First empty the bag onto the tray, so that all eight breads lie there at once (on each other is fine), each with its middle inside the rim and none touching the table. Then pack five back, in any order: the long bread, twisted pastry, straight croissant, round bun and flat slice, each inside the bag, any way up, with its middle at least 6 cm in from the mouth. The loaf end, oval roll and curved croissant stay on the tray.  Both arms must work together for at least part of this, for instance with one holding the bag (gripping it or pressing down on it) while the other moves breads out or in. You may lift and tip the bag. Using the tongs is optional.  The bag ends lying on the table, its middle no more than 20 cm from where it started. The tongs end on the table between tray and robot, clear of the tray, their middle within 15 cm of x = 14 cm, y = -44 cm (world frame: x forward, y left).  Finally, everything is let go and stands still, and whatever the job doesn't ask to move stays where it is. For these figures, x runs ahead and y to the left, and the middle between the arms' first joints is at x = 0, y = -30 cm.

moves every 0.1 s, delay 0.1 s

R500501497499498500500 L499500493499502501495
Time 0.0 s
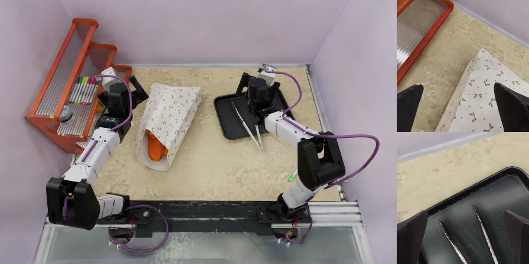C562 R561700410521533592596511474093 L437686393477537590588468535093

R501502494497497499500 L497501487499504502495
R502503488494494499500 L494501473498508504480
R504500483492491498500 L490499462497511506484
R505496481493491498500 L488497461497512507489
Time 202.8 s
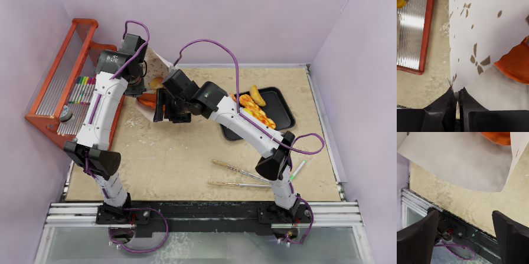C562 R472679359448576538585548522066 L447673382480585549598513517004

R500498499
R500497499
R500498499
R500498499
R500498499
R500498499
R501495497
R502493495
R508486488
R513479481
R527477478501500500500
R541475476502500500500
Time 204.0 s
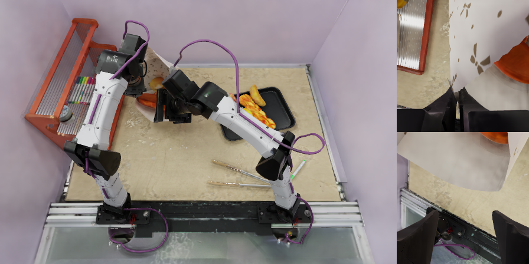C562 R474678358448576538586547521066 L447673382480585549598513517004

R539477479
R537484491505500502507
R535497503506500501507
R540513511506500499505
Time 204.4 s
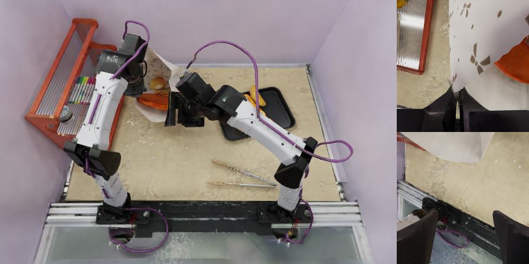C562 R486676352449577539586546522073 L447673382480585549598513517004

R540513515507499499505
R537507515509498501505
R534502513509496503500
R521495508508496504500
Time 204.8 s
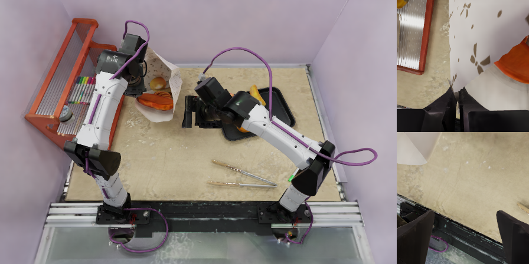C562 R501685357455578543589540521077 L447673382480585549598513517004

R521496509508495503500
R522500509508495502500
R531508511508495500500
R524503508507496501500
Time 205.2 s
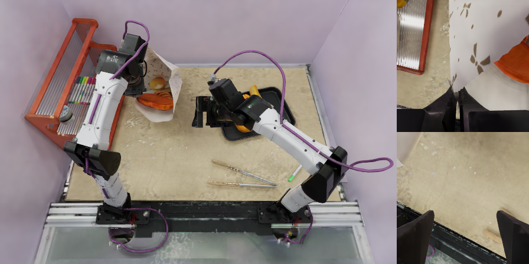C562 R510688360455576547589538524077 L447673382480585549598513517004

R523500509508495501500
R523500509509494501500
R531506511509494499500
R524502509507496500500
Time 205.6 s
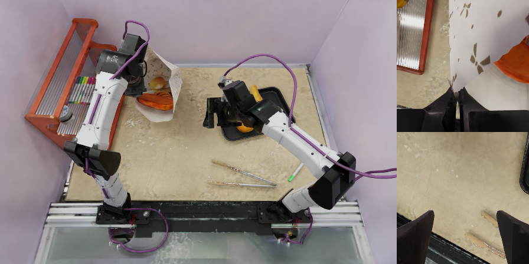C562 R520693363457575550590534527077 L447673382480585549598513517004

R522501510508495500500
R522503510508493500500
R530508511509493499500
R523503509507495499500
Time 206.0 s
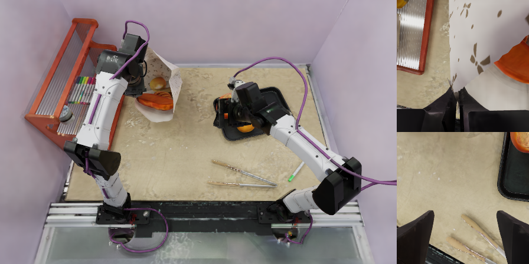C562 R530697367459574554591529529077 L447673382480585549598513517004

R521502509508494499500
R520502510509493499500
R529508511509493499500
R536510514510494498500
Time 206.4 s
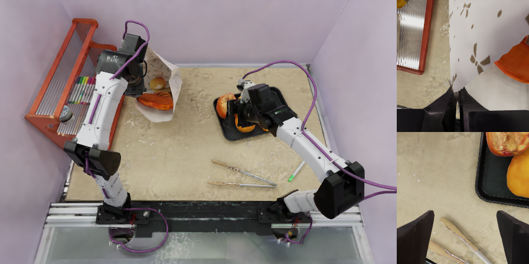C562 R540702370461573557592524532077 L447673382480585549598513517004

R534509515510493498500
R531508514511492498500
R517501510509492499500
R517501510509492499500
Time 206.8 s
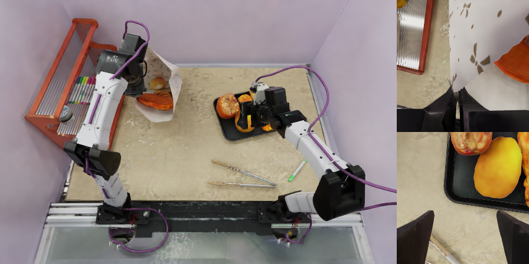C562 R553708374464572560593518533077 L447673382480585549598513517004

R519502511510492499500
R528508513510492498500
R521505510508494499500
R519504511508493499500
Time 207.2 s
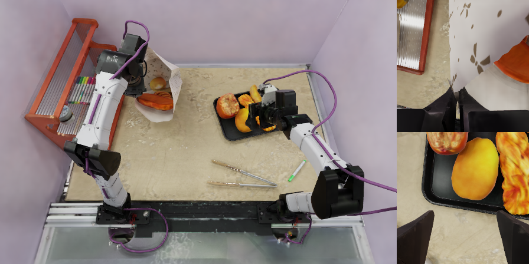C562 R563712377466569564593513536077 L447673382480585549598513517004

R518506513509492498500
R524512513508492498500
R521512510506494498500
R514510510505493499500
